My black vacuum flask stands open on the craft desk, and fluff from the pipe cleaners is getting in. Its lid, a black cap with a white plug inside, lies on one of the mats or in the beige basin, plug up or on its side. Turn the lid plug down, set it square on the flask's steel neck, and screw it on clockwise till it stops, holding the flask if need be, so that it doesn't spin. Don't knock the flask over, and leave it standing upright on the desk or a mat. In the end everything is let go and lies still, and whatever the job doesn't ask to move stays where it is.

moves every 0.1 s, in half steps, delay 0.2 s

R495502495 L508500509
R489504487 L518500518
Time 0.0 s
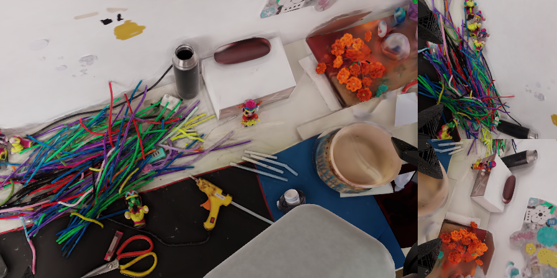C575 R605694312448559562576499565093e606675196 L395693238503557582600501496093e465676148

R491504489 L516500515
R493504490e515478475 L516500515502500501500e504486480
R491504489e519472470 L518500518e505484476
R490508483 L524504517500500500500
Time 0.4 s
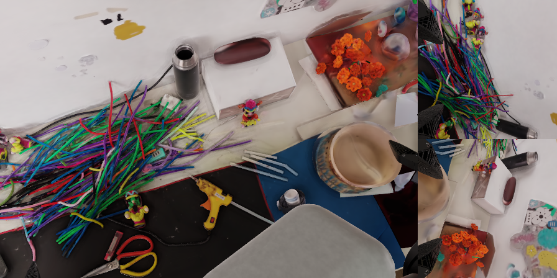C575 R603695310448558563577499564093e605674194 L397693242502556583600502497093e466676147

R488506484499500502500 L525502522
R487504486e507478475 L525502522502498499500e504488485
R491504489e520470474 L520500518e498484479
R494506486 L521504514
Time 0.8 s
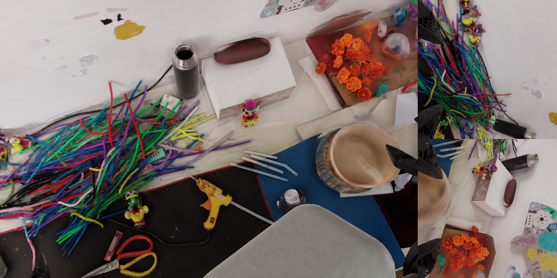C575 R602696308448558563577499564093e606670190 L401693245501555584600502498093e467675145

R490506485 L522500519
R487504486 L525500522502500501500
R487506486e517468476 L523500523e499486483
R489504487499500502500e527458472 L524500524e492480477
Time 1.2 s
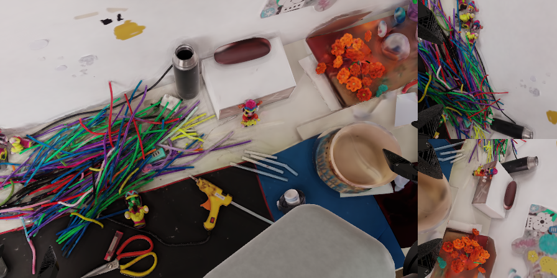C575 R600696305448558562577500564093e608665184 L405693249500555584600502499093e468673143

R491508481 L526502518500500500500
R490508485 L526502520
R489506488e514468481 L522502519e493488488
R489504487e521458479 L522500519e487484482
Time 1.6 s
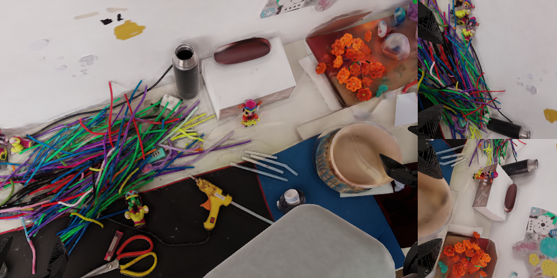C575 R598697303447558562577500564093e610660180 L409693253499554584600502500093e467671141

R489508480 L524502517500500500500
R487508480498498501500 L525502522
R486506484e514462481 L525502522e491490489
R486506484e520452481 L524498524502500499500e485486485
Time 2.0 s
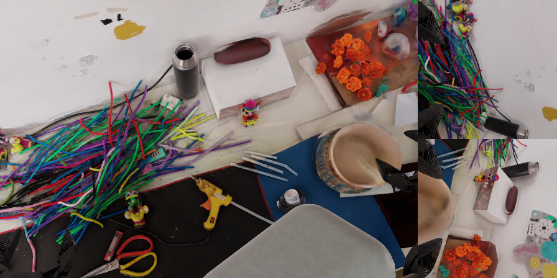C575 R596698300447558562576501564093e612654176 L413693257499553585600502501093e466669139

R488510478 L526502520
R485508479 L525502522502500501500
R488506484499502502500e514460487 L522500519
R487506486e522452488 L523498521e482488491
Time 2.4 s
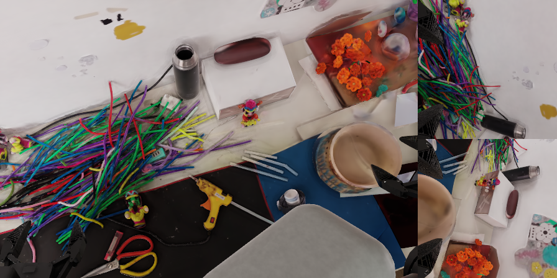C575 R593699297447558562576501565093e613648173 L417693261498552585600502501093e464668138

R490512478 L523498523502500501500e476486489
R487508480 L526502520
R486506484e517460492 L527502520502500499500
R486506484499500502500e526450497 L525500522
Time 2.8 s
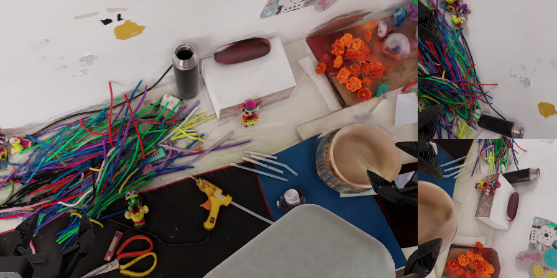C575 R591700294447557562577502564093e615641171 L421693265497551586600502502093e462668138

R486510477 L524498524e478496498
R489510480 L524498524e472492496
R490506485e518462501 L522500519502500501500
R488504484e528452504 L524500519
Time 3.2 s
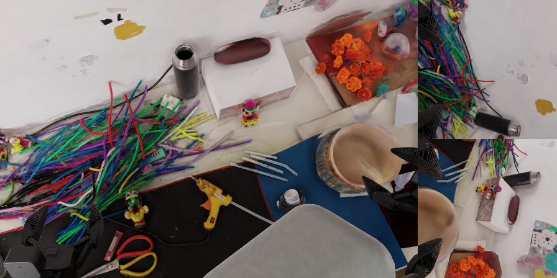C575 R588701290446557562577502564093e617634169 L425693270496550586600502503093e460668139

R488510478496498501500 L525498522e484502506
R487510480 L524498524e477500506
R486506484e519464505 L524500524502500501500
R486506484499500502500e524454509 L524498524
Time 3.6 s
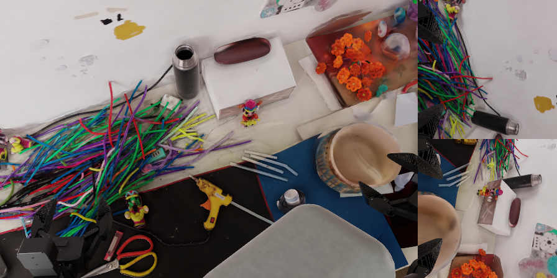C575 R586702287446557562576503564093e620627169 L429694273496550587600502504093e457669140

R486510477 L527498522
R488510478 L524496524504500501500e483504510
R490506485e518468511 L523498521e481502507
R489506487499502502500e527462516 L526502520
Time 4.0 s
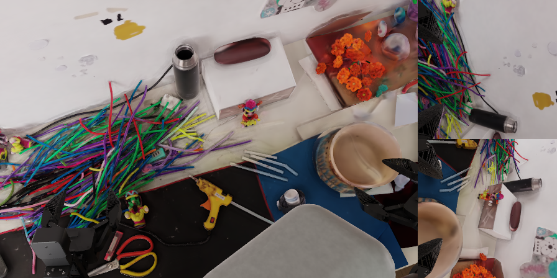C575 R584703285445557562576503565093e622622170 L433694277494548587600502505093e456670142

R487510480 L523502521
R487510480 L524498524502500499500
R488508484e514480510 L524498524
R487506486499500502500e518478516 L524498524e487510517
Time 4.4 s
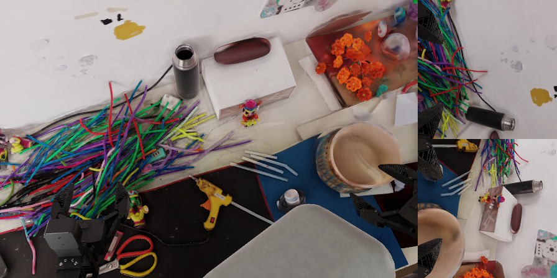C575 R582704282446557562577504564093e625617171 L437694281494548588600502505093e453672145

R487510480 L523498523502498501500e484508518
R488510482 L523500523
R489508487 L524500519
R491506489499500502500e515486515 L521500521502500499500
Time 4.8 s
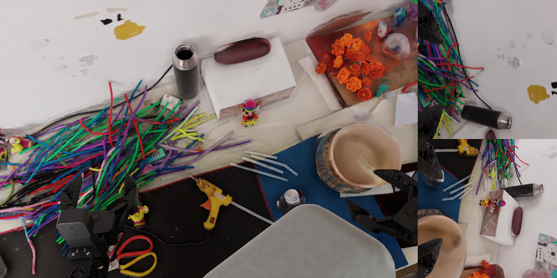C575 R579705279445556562576504564093e626614173 L441694285493547588600502507093e452674148

R491506489e520484518 L521500523
R490512485 L524500524
R490512485 L524498524502500501500
R489510487 L524498524e492510521
